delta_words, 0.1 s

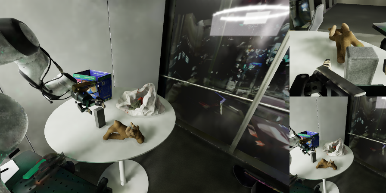R -259 392 595, 79 25 -56, -57 -4 -82, 83. Camera 500, 2 44 90, 100 -4 0

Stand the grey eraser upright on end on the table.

R left 8 up 6 away 4 tipaway 0 close 1
